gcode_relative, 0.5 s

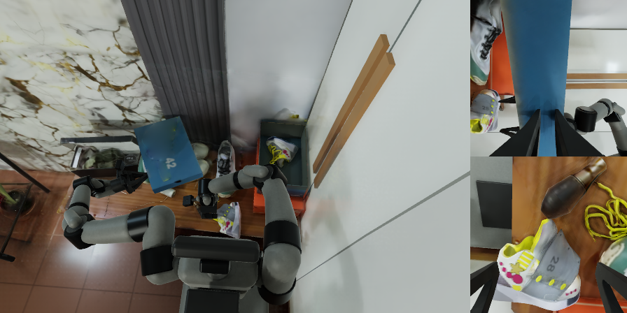R 295 88 139, -1 1 -100, 100 10 -1, 87. L 368 365 269, 45 -89 1, 0 1 100, 13. Camera -117 -41 1346, 49 3 -87, 8 -100 1

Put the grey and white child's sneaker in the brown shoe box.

T1 G91 G1 X1.9 Y-4.3 Z-37.3 A-0.2 B0.3 C-2.1 S88.1
T2 G91 G1 X0.0 Y0.0 Z0.0 A0.0 B0.0 C0.0 S0.0
